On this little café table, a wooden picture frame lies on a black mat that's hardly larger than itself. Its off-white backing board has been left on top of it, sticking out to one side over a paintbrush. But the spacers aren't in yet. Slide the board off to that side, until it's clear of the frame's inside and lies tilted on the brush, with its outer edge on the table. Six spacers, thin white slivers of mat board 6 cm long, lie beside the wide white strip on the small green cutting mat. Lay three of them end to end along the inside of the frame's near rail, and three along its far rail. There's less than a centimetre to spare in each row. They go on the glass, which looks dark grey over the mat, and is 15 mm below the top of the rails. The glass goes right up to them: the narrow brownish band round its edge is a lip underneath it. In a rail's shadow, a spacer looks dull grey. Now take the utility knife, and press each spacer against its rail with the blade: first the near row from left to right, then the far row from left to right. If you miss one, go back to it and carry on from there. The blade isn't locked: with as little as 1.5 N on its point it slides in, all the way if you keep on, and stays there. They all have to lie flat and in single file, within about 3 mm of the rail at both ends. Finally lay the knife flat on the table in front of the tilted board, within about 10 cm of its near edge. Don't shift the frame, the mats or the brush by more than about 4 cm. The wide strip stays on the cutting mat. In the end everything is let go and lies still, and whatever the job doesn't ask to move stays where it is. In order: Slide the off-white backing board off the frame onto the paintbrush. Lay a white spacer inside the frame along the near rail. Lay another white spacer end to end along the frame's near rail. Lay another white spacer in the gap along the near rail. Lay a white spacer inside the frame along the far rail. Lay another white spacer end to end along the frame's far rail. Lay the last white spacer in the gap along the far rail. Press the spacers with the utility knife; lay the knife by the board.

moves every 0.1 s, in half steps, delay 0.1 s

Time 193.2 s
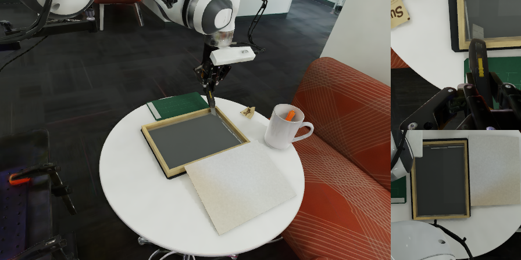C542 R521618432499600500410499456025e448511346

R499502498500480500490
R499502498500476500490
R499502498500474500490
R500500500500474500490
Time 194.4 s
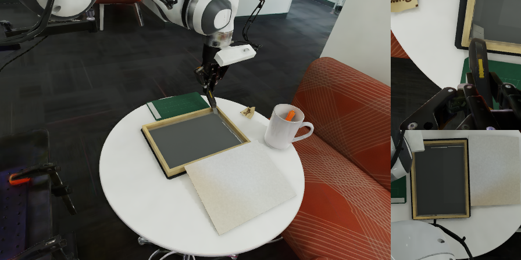C542 R521618432500600500420500440025e448512346

R499498496
R499498496
hold
hold
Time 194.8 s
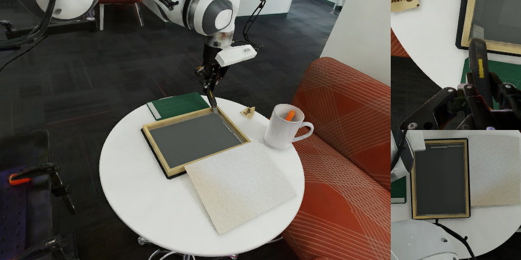C542 R522618432499600500420500440025e448512345

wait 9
R496490498498518501490
R493482497498534501490
R498476494498532501490
R504470492500522500490
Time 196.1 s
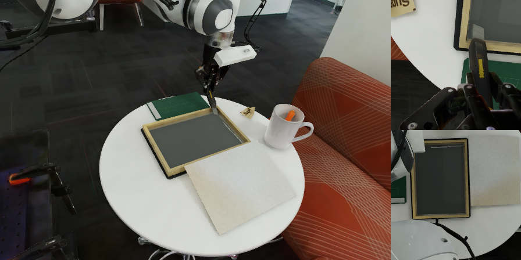C542 R521618432499600499415499447025e449512345

R518476473500522500490
R529484457500526500490
R523492459499524503490
R520496458499524503490
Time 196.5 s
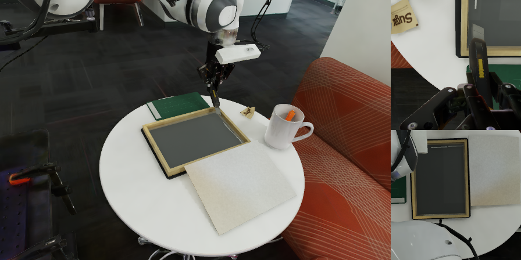C542 R525616429500600499412500453025e449510344

R514496462501524502490
R511496466501522502490
R509494470501520502490
R507494478503518501490
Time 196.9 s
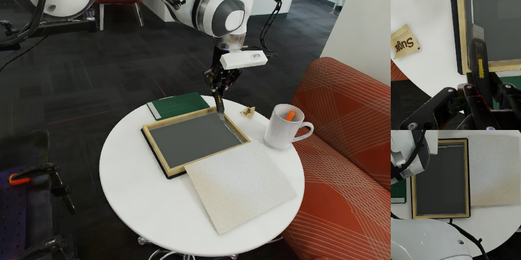C542 R529616422499600499408499461025e450510341

R503494483502516499490
R503496486502516499490
R504498488502516499490
R503498493504514499490
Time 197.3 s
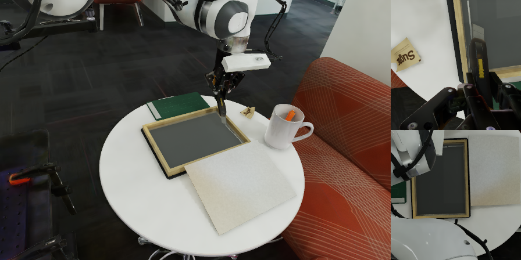C542 R531616419499600498406498465025e451510340

R502500496504510499490
R500504500504508499490
R499504503503508498490
R498502504503508498490
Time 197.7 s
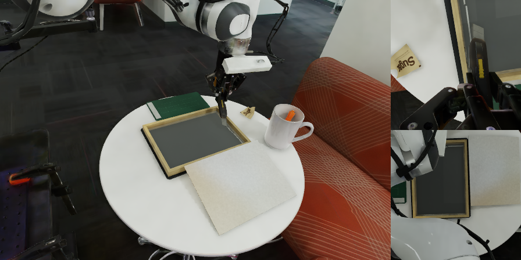C542 R531617418498600498406498467025e451510340

R499500506503508498490
R500500507505508497490
R500498507505508497490
R500498507503506498490
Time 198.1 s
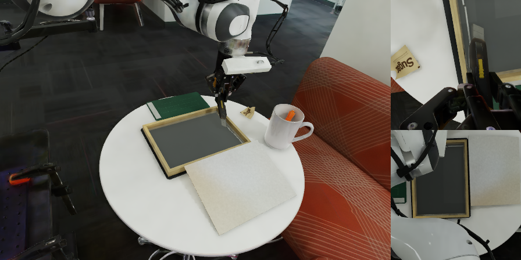C542 R531618418499600498405498468025e451510340

R498496504
R498494504
R498494504
R497496502
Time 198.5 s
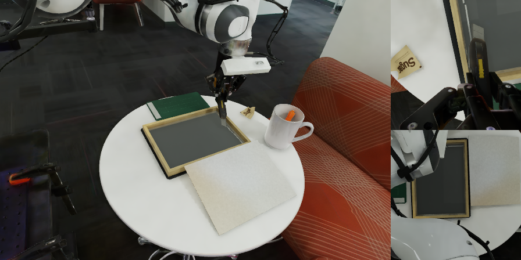C542 R531617418499600499405499469025e451509340

hold
hold
hold
hold
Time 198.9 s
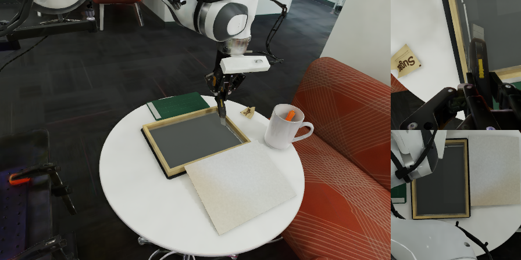C542 R531617418499600499405499470025e450508340

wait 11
R502504503503502501490
R502504503
R502506503
R503508501
R503510501500504500490
R503510501
R504512502501506502490
R504512502501506502490
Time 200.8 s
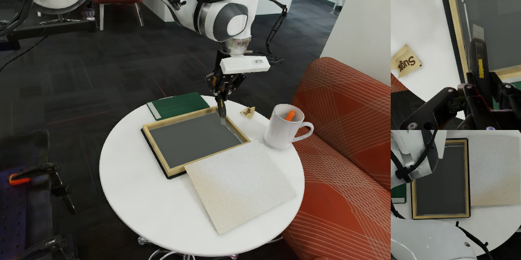C542 R531617418499600499405499470025e450508340

R506512501
R506510501
R507510503
R507508503
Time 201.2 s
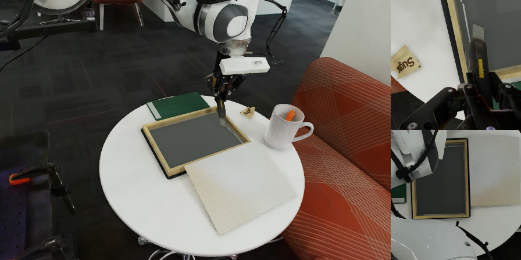C542 R531618418499600499404499471025e450509340

R507508503
R507508503
R507506503
R505502504
R504500502
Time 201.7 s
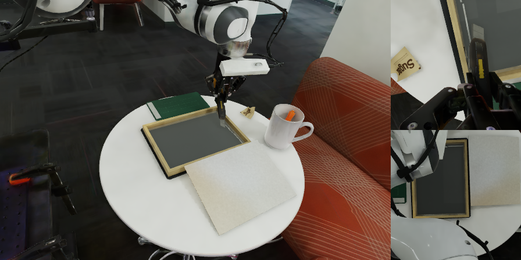C542 R531619418499600500404499473025e451510341

hold
hold
hold
hold
